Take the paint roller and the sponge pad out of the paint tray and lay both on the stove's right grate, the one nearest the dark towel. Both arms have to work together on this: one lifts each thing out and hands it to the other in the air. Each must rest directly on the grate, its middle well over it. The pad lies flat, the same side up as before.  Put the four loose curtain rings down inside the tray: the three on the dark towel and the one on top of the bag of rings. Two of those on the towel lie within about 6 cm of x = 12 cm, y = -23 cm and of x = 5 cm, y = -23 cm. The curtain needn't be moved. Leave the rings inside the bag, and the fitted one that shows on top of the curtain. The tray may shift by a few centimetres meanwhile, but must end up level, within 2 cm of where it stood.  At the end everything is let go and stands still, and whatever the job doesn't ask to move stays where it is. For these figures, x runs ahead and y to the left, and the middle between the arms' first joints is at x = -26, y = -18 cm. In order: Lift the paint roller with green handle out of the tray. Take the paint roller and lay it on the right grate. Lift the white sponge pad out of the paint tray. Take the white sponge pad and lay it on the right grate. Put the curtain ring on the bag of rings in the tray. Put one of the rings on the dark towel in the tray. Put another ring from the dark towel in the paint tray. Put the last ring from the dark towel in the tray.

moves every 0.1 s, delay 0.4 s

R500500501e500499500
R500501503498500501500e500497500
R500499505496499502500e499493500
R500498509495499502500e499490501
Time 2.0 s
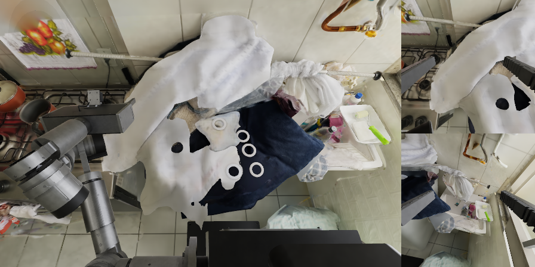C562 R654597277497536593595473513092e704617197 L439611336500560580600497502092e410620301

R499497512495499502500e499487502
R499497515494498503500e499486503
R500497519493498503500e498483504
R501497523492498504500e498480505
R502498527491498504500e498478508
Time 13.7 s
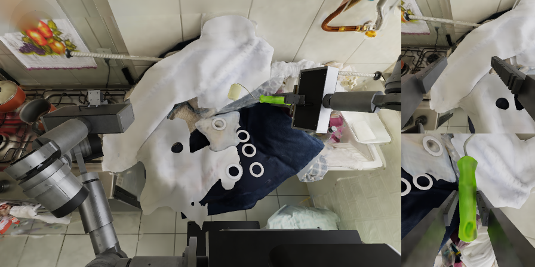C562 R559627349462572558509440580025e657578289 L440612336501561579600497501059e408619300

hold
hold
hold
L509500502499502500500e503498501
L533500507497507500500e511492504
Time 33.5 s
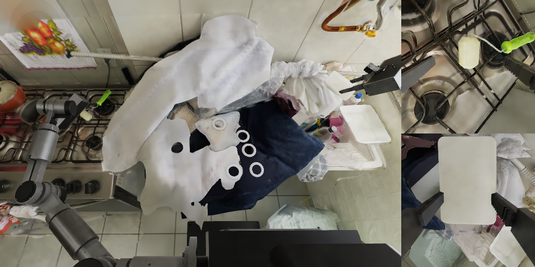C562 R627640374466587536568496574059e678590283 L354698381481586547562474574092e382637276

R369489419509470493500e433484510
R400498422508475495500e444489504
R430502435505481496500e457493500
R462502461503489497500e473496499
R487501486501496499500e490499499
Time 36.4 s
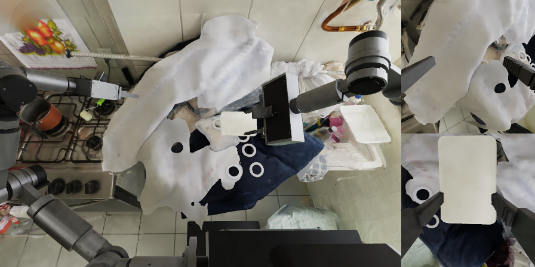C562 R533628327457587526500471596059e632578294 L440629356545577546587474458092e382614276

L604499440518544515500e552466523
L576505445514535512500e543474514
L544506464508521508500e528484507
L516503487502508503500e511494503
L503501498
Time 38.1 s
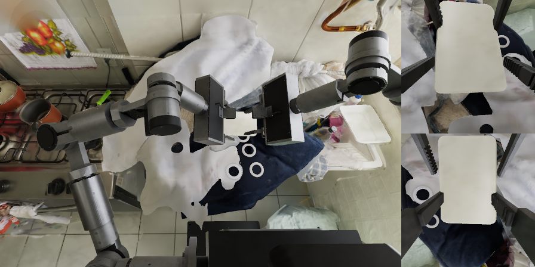C562 R533628327457587526500471596059e632578294 L525630327554581522497528404092e420595298

L501501501500500500494
L500501500500500500488
L500500500500500500488
L500500500500500500488
L500500500500500500488
L500500500500500500488
L500500500500500500488
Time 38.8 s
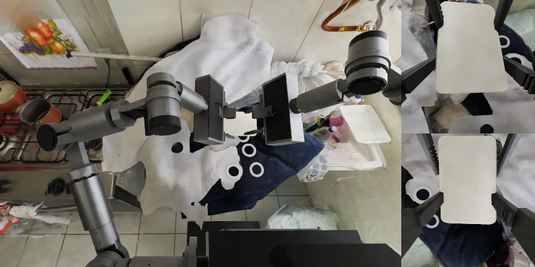C562 R533628327457587526500471596059e632578294 L525630327554581522497528404080e420595298

L500500500500500500488
L500500500500500500488
L500500500500500500488
L500500500500500500494
R500500500500500500520 L500500500500500500494
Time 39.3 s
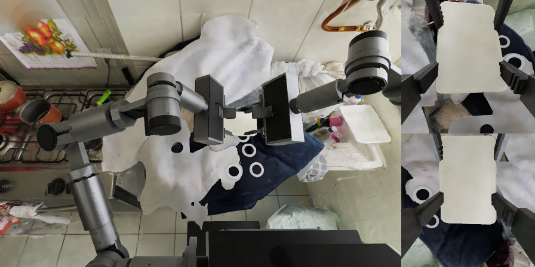C562 R533628327457586527500471596059e632578294 L525630327554581522497528404061e420595298

R500500500500500500520 L500500500500500500494
R500500500500500500511 L500500500500500500504
hold
hold
hold
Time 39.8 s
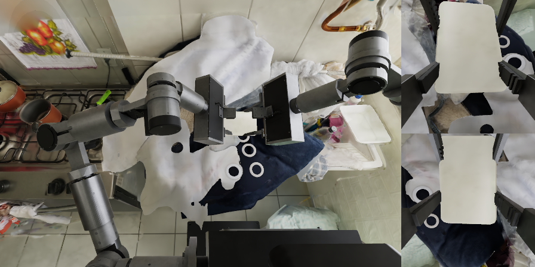C562 R533628327457586527500471596073e632578294 L525630327554581522497528404060e420595298

R502496498500500500513
R505491497500500500513
R505489497500500500505
R505488497
R506488497
R506489497
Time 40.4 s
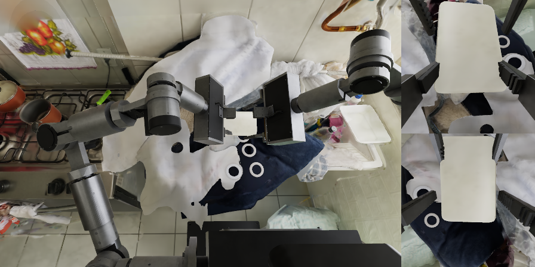C562 R533628327457587527500471596086e633577293 L525630327554581522497528404060e420595298

R505489496500500500494
R505489496500500500494
R503494498500500500488
R500498500500500500488
R500500500500500500488
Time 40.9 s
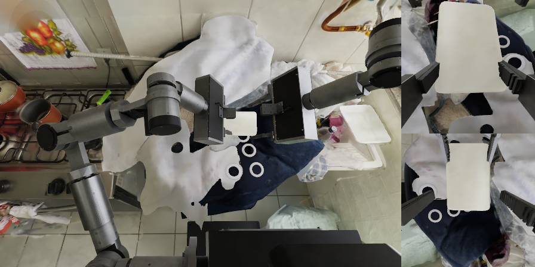C562 R536621325458587526500471596090e635575291 L525630327554581522497528404060e420595298

R500500500500500500488
R500500500500500500489
R500500500500500500493
hold
hold
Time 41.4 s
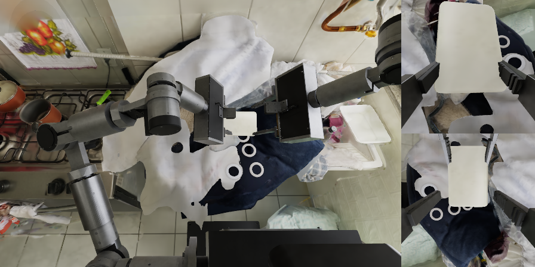C562 R537619324458587526501471596072e635574290 L525630327554581522497528404060e420595298

hold
L497499504500499498500e496503500
L487496514498496495500e486511499
L472493526495491491500e474522497
L456493538493486487500e462533493
L439498547492481484500e453541486
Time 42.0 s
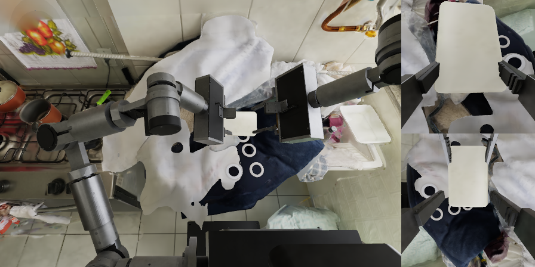C562 R537619324458587526501471596064e635574290 L524630327554581522497528404060e418596298

L420505550491477483500e448547476
L401514550490474484500e446549465
L385524544491472485500e448547454
L374533532491470487500e452544444
L368538517491469490500e459535438
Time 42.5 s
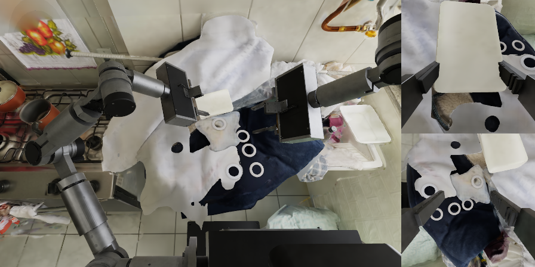C562 R537619324458587526501471596063e635574290 L501628345565570529526515405060e401611292

L368540501492470494500e466526435
L376536487493472497500e474517436
L391529478494475499500e481509441
L409523474495480500500e487502450
L434515477497485500500e493499463
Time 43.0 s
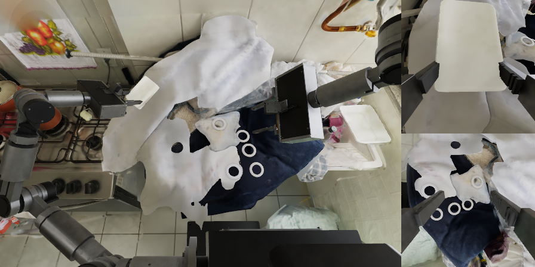C562 R537619324458587526501471596063e635574290 L437642363558561554573490432060e376633266

L463508485498491501500e496499479
L486503494499497501500e499499493
L498500499
hold
hold
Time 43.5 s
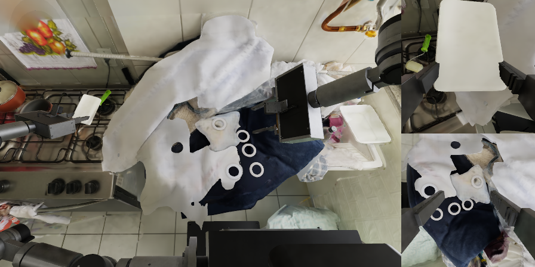C562 R537619324458587526501471596063e635574290 L389654353536565566592484465060e367637240

hold
L493512503498497500500e500501500
L476542510495490502500e500503498
L458575512491484506500e500505495
L449596504489482509500e501507493
L450597494491484511500e501507491
L460582486493489510500e500506492
L477552487495495507500e500504495
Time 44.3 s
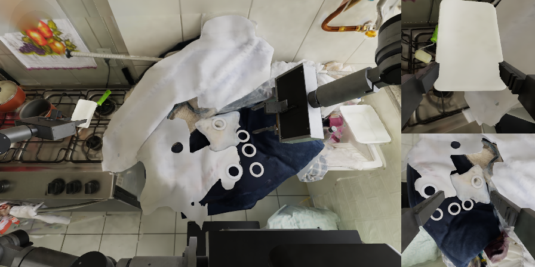C562 R537619324458587526501471596063e635574290 L382662353529568567595485474060e367637238

L492521493498499503500e500501498
L499503499
hold
hold
hold
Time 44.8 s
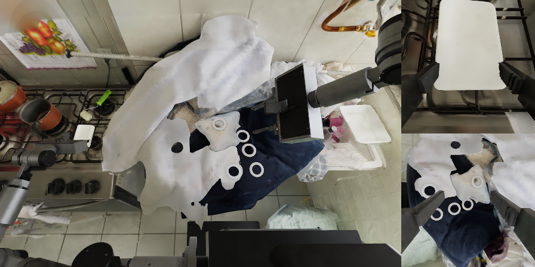C562 R537619324458587526501471596063e635574290 L359706351500580559600500500060e367640234

L500504501499500500500
L500508501498500501500
L501509502498501502500
L500509502
L500509501
L500509500500500501500
L501507500
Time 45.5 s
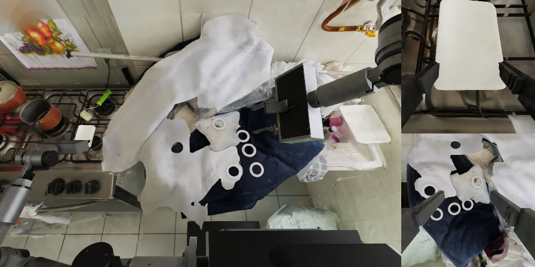C562 R537619324458587526501471596063e635574290 L359708351499581559600501500060e367641235

L501506500
L500504500500500500533
L500501500500500500533
L500500500499500500523
L500501500499500500510
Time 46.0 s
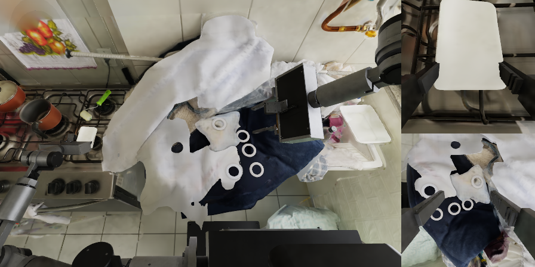C562 R537619324458587526501471596063e635574290 L359712352498581558600502500060e368642236

hold
hold
hold
L501495498
L501489497
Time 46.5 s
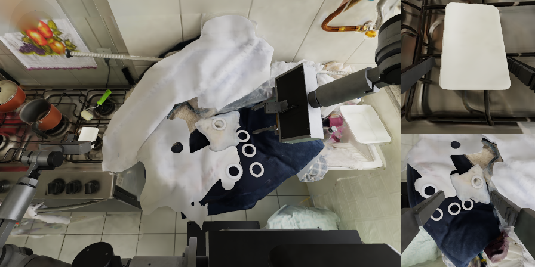C562 R537619324458587526501471596063e635574290 L358713352498581558600503500092e368642237

L500488497
L499487496
L500488496
L499488497
L499488496
L500487496
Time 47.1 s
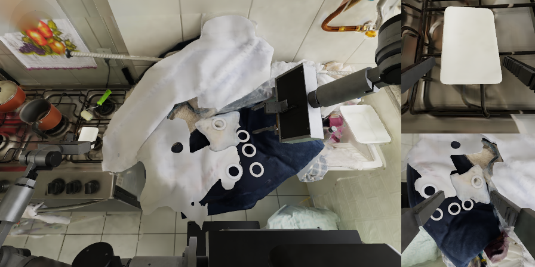C562 R537619324458587526501471596063e635574290 L359710350498582557600503499092e368641236

L500487496
L500487497
L499493499
hold
hold
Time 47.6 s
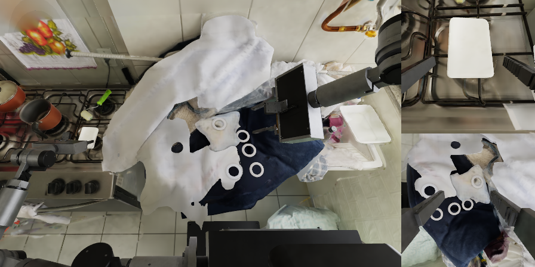C562 R537619324458587526501471596063e635574290 L359703348498582557600503499092e367639234

hold
R498503502499502500500e497501501
R492512509495508500500e488503503
R485524516491514501500e477507506
R481535522488519501500e468511507
R478541526487524500500e459514506
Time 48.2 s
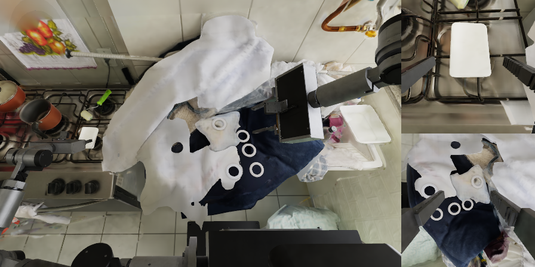C562 R537619324458587526501471596063e635574290 L359700348498582558600503499092e367639233

R477545527488527499500e454517504
R478546527490527500500e453519502
R479543525492527500500e456519499
R482536522495525500500e458519496
R484528517498520501500e466516494
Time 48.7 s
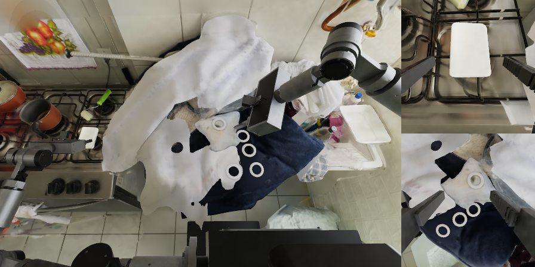C562 R528635336465591523536490593063e619579293 L359700348498582557600503499092e367639233

R489519513499514501500e475512494
R493511507499508500500e484508496
R497504502500503500500e493504498
hold
hold
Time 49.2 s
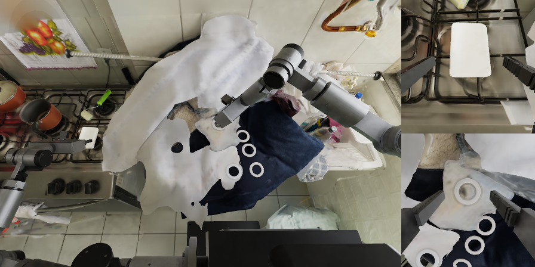C562 R519653348474593527572500569063e599587292 L359700348498582557600503499092e367639233

hold
hold
hold
hold
R500505501e501502502
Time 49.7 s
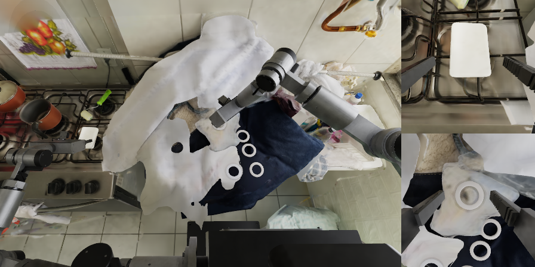C562 R517656349476593527576501564063e595590291 L359700348498582557600503499092e367639233

R500514503e503505505
R501515503e504506505
R500507502e503502503
R500501501
hold
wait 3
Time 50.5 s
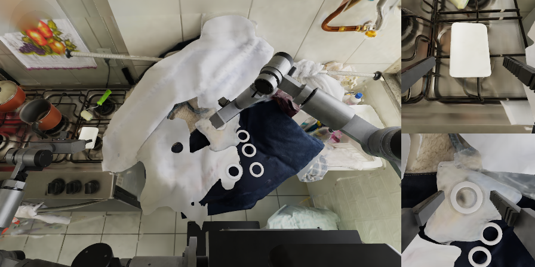C562 R518660351476593528577501564063e596591293 L359700348498582557600503499092e367639233

R500506499
R499510498
R499512499
R500512500
R500508500
R500504500
R500503500
R500503500
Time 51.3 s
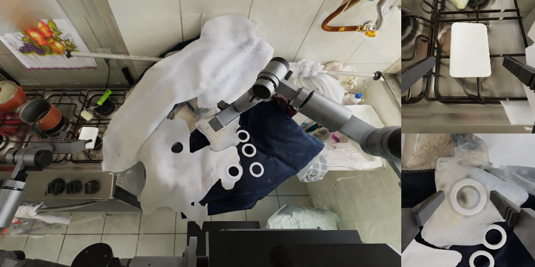C562 R517664350476593528577501564063e596592293 L359700348498582557600503499092e367639233

R500502500501500500494
R500500500501500501494
R500500500500500500488
R500500500500500500488
R500500499500500500488
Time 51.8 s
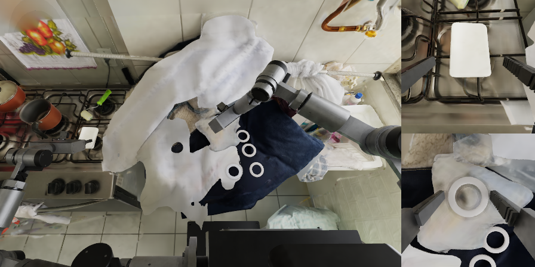C562 R517666350476593528577501564062e597593294 L359700348498582557600503499092e367639233

R501500500500500500494
R500500500500500500494
R500495500500500500494
R500489500500500500504
R502488497
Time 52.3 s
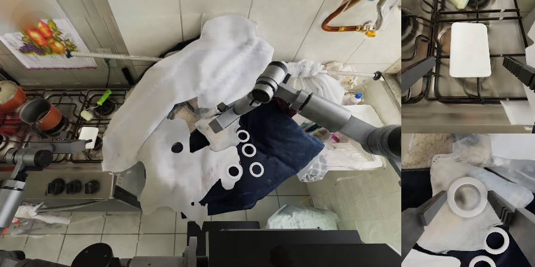C562 R517666350475593529577500564056e598593294 L359700348498582557600503499092e367639233

R504489495
R505490494
R505490494
R505490494
R505489494
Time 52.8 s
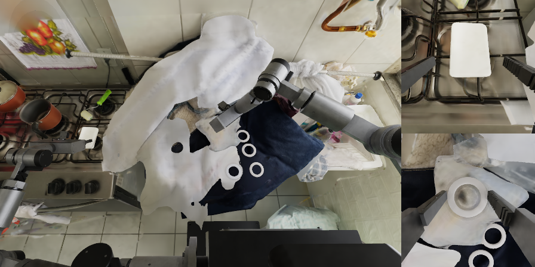C562 R518663349476593528577500564057e598591294 L359700348498582557600503499092e367639233

R506489494
R506490494
R503494497
R500498500
hold
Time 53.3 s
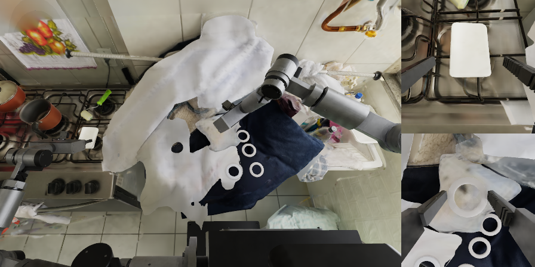C562 R521658346476593528577500564057e602586293 L359700348498582557600503499092e367639233

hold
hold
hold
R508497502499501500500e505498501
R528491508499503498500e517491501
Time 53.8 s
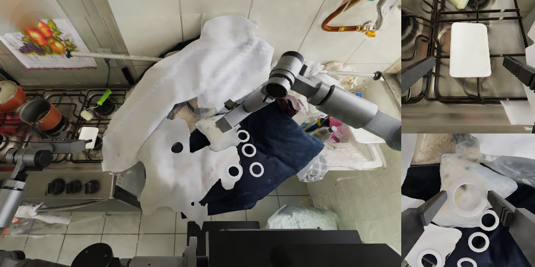C562 R522656345476593529577500564057e605584293 L359700348498582557600503499092e367639233

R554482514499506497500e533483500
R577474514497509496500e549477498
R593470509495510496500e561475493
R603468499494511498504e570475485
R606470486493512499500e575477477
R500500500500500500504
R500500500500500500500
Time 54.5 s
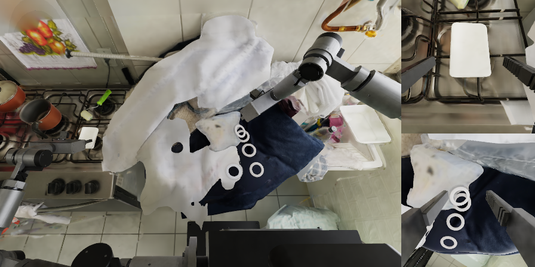C562 R549647349483595526583499556052e619577292 L359700348498582557600503499092e367639233

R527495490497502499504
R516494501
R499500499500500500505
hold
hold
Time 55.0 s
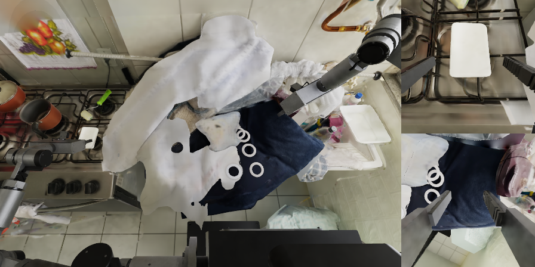C562 R576639346488597522588500548044e638571287 L359700348498582557600503499092e367639233

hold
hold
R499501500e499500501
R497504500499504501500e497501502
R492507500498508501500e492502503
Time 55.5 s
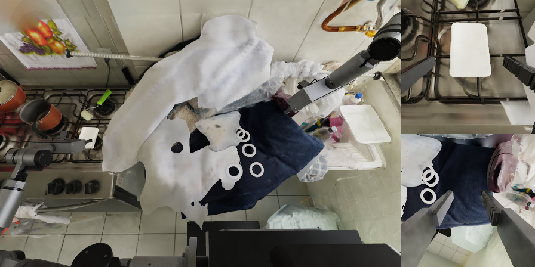C562 R578638347488597522589500546039e640570287 L359700348498582557600503499092e367639233

R488510500498510501500e487503504
R485513500498513501500e485503504
R483516500498516502500e482504505
R481518499497517502500e481505505
R479519498497518502500e477507506
R477520497498520502500e477507505
R477521496498520502500e476508504
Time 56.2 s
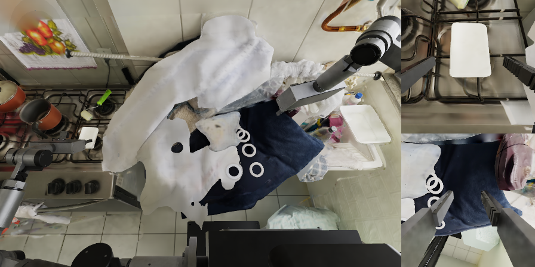C562 R572643347490597521596504528039e634571288 L359700348498582557600503499092e367639233

R477521496498519502500e476508504
R477520495498519502500e476509503
R478519495498519502500e477509502
R479519495498517502500e479508501
R481517494499515502500e482507501
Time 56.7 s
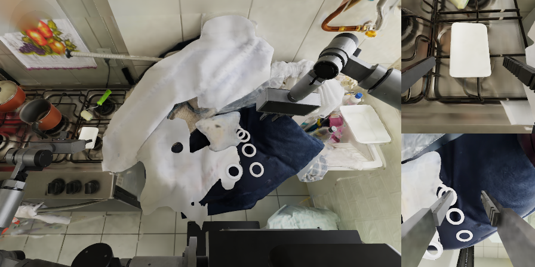C562 R560654346493598520599509490039e623574291 L359700348498582557600503499092e367639233

R484514494499514502500e485506500
R487511495499511502500e487505500
R490509496500507501500e490504500
R494505498500504500500e494503500
R498502499e497502500
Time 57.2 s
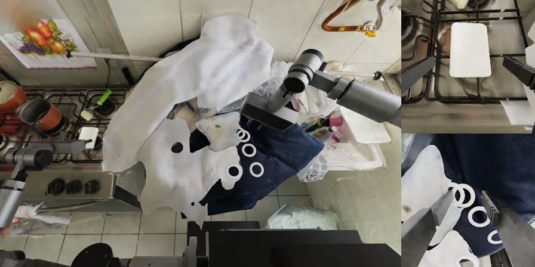C562 R550663343494598518591513460039e612579292 L359700348498582557600503499092e367639233

hold
hold
hold
hold
R499503500500500499504
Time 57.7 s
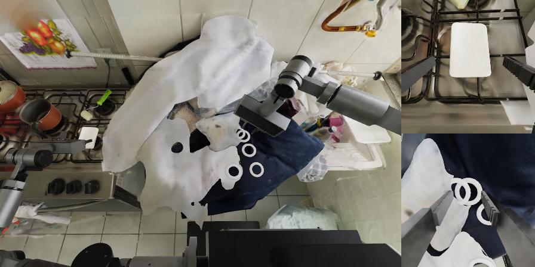C562 R546666342495598518585514448039e608580292 L359700348498582557600503499092e367639233

R499506500
R499506500500500498504
R500505501501501497500
R499505500501501498504
R499504500
R500504500500500499504
R500504500
R499503500500500498504
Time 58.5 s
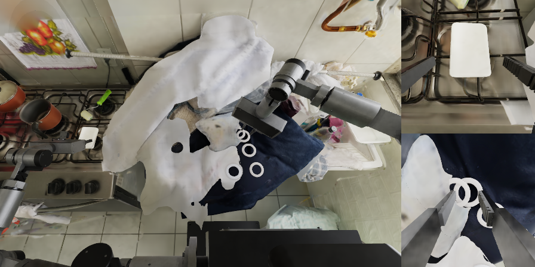C562 R545669342498598519585512448031e605582292 L359700348498582557600503499092e367639233

R499503500
R500503499500500499504
R500502501
R499502501
R500503500500500499500
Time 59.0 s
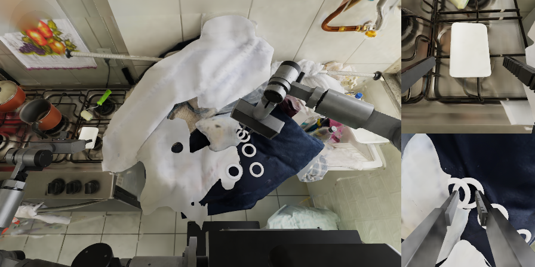C562 R545671342501598519585510447022e603583292 L359700348498582557600503499092e367639233

R500503500
R500503500500501498500
R500503500
R499503500
R499503500501500499500
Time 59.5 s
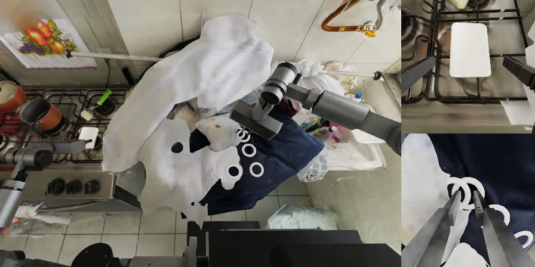C562 R545672342502598519585509447018e602584292 L359700348498582557600503499092e367639233

hold
hold
hold
hold
R500502500
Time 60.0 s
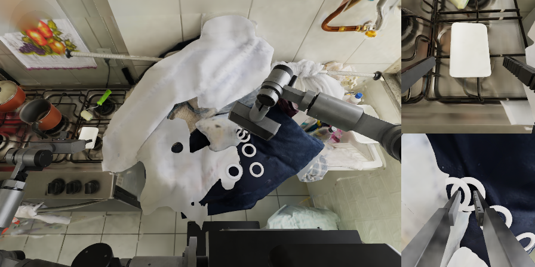C562 R544674342505598520584507447018e600586291 L359700348498582557600503499092e367639233

R500505500
R500506501
R499506501
R499505500
R500503500
R500502500
R500503500
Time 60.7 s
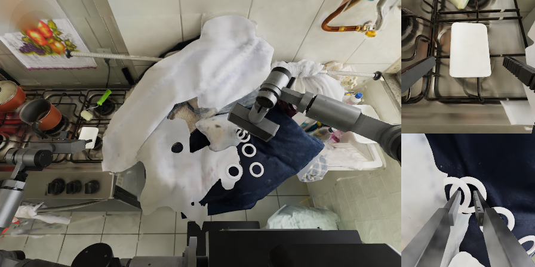C562 R544676342505598520584507447018e599586292 L359700348498582557600503499092e367639233

R500502500500500500504
hold
R500500500500500500504
hold
R500500500500500500504
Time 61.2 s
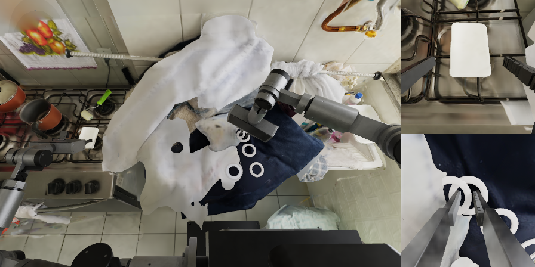C562 R544677342505598520584507447016e599587292 L359700348498582557600503499092e367639233

hold
R500500500500500500504
hold
hold
R501498499
